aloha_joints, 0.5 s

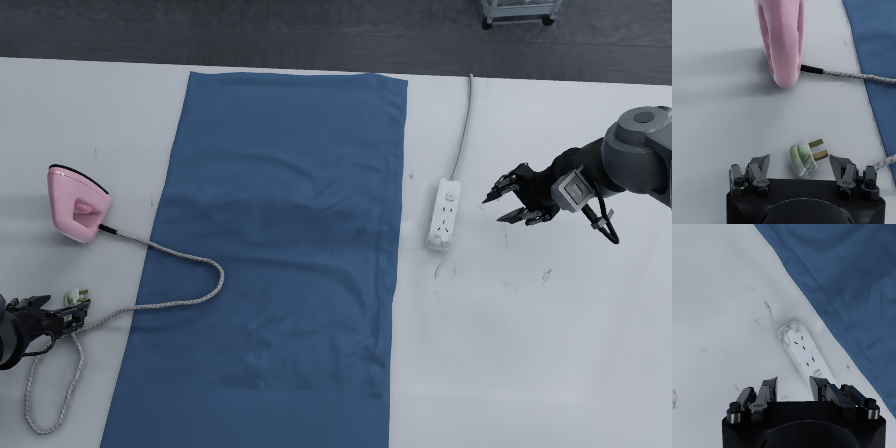R joints 36 47 -101 75 10 24 -36, 576 -184 114, 14 38 -92, 62 69 38, 38. L joints -5 -3 84 -91 -85 8 -2, 403 513 28, 56 -5 -83, -9 -100 0, 70. Camera 107 45 1066, 41 3 -91, 6 -100 0
[-0.086, -0.055, 1.473, -1.586, -1.483, 0.135, -0.038, 0.78, 0.624, 0.818, -1.763, 1.314, 0.174, 0.421, -0.632, 0.43]

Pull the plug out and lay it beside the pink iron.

[-0.144, 0.120, 1.407, -1.743, -1.422, 0.261, -0.018, 0.78, 0.624, 0.818, -1.763, 1.314, 0.174, 0.421, -0.632, 0.45]
